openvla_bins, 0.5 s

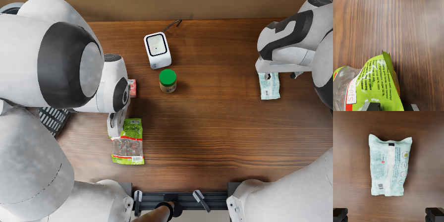R 406 -125 854, 2 54 84, 100 -3 -1, 78. L -167 49 898, 0 73 68, 6 -68 73, 19. Camera 902, -2 -32 -95

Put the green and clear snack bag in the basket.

128 128 128 128 128 128 255 125 112 87 128 128 130 22
